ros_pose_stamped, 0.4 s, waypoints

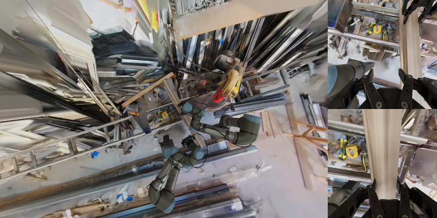R 344 16 193, -14 -3 -99, 18 -98 0, 58. L 97 90 253, 29 8 -95, 25 -97 0, 78. Camera 402 226 1525, 4 -1 -100, -31 -95 0
right_pose: {position: {x: 0.3436, y: 0.0164, z: 0.1925}, orientation: {x: 0.993, y: 0.092, z: -0.072, w: 0.006}}
right_gripper: {position: 0.0584}
left_pose: {position: {x: 0.0974, y: 0.0897, z: 0.2532}, orientation: {x: -0.980, y: -0.122, z: -0.153, w: 0.020}}
left_gripper: {position: 0.0776}

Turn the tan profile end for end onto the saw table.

right_pose: {position: {x: 0.3437, y: 0.0166, z: 0.1925}, orientation: {x: 0.993, y: 0.092, z: -0.072, w: 0.005}}
right_gripper: {position: 0.0179}
left_pose: {position: {x: 0.0921, y: -0.0117, z: 0.2416}, orientation: {x: -0.979, y: -0.099, z: -0.178, w: 0.017}}
left_gripper: {position: 0.0783}
